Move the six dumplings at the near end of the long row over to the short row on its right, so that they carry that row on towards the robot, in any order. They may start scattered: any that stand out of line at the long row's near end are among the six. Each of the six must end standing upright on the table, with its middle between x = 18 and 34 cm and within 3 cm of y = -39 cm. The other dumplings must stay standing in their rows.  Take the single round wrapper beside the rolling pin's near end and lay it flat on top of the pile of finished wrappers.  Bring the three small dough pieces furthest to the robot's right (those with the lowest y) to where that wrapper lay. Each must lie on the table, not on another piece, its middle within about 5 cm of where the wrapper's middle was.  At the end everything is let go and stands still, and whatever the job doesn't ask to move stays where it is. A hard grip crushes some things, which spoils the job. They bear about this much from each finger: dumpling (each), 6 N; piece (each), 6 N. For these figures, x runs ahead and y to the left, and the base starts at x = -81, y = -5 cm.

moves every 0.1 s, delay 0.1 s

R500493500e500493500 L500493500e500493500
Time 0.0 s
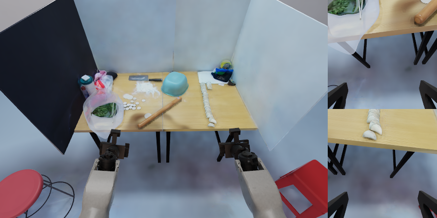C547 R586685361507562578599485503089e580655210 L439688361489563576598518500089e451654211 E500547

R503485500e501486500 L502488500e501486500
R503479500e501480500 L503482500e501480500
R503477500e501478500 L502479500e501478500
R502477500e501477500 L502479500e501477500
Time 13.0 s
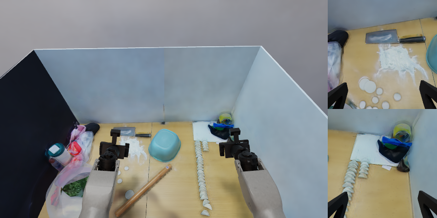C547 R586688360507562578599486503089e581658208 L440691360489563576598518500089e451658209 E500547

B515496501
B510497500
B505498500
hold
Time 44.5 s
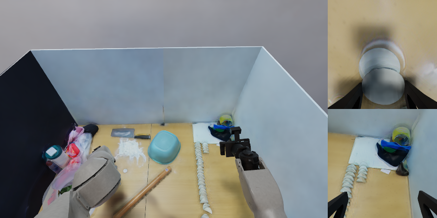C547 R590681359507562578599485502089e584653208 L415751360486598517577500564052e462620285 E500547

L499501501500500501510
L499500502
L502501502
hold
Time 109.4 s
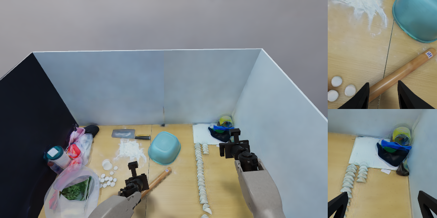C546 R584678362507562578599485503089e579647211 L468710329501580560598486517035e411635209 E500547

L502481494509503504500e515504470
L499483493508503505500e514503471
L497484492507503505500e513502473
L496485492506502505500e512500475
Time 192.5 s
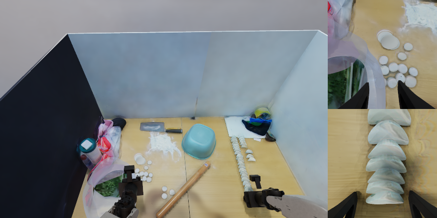C547 R614727309499596527600500503066e661601230 L466699326493564576600500509035e425640188 E500547

hold
hold
hold
hold
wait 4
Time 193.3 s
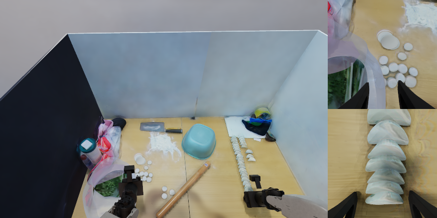C547 R614727309499596526600500503066e661601231 L466699326493564576600500509035e425640188 E500547

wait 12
R500501501500499500478
R500501501500499500478
R502501501500500499489
R504501500
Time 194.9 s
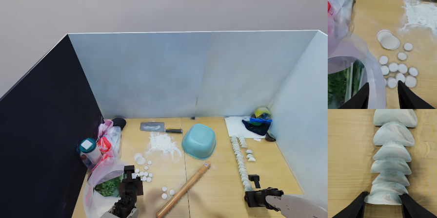C547 R613728309497596527600502504045e661601231 L466699326493564576600500509035e425640188 E500547

R504501500
R503501500
R502500500
hold
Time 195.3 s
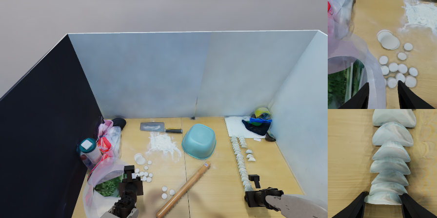C547 R613727309498596527600501504045e661601231 L466699326493564576600500509035e425640188 E500547

R501497500
R500494500
R501489500
R499486500
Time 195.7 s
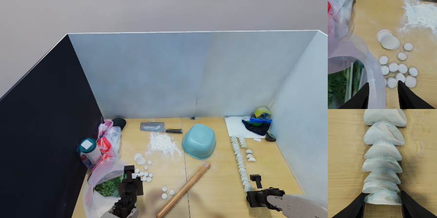C547 R615726309500596526600499503045e662600230 L466699326493564576600500509035e425640188 E500547

R500484499
R503483500
R503486500
R502490500
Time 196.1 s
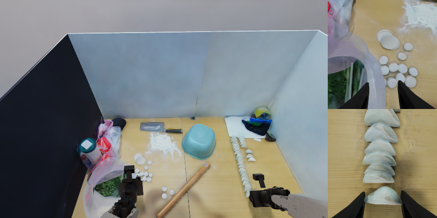C547 R616721308500597526600499504045e664596229 L466699326493564576600500509035e425640188 E500547

R499495500
R496498501
R495499501
R495499501
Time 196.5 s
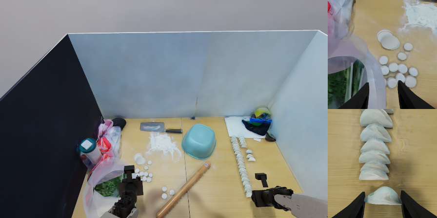C547 R618719308500596526600499504045e666594229 L466699326493564576600500509035e425640188 E500547

R495499501
R495500501
R497500501
R498500501
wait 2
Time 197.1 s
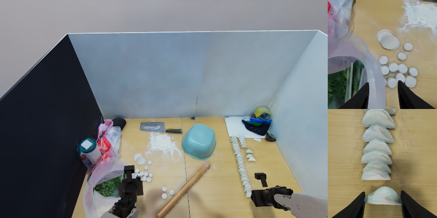C547 R617719308500596526600499504045e666594229 L466699326493564576600500509035e425640188 E500547

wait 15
R503502502
R505502503
R514501513
R524501522
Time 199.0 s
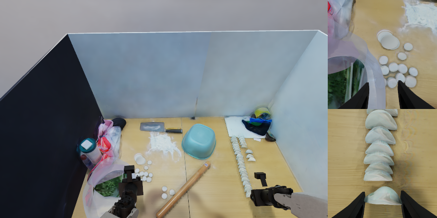C547 R617719309498597525600501504045e665594230 L466699326493564576600500509035e425640188 E500547

R528500532
R525500536501501499500
R520501535
R512502535
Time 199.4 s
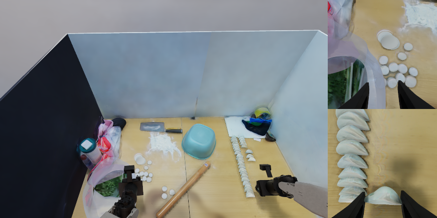C547 R627718320499597526600500503045e665595233 L466699326493564576600500509035e425640188 E500547

R509502536501501499500
R506501537
R502501538
R502501539
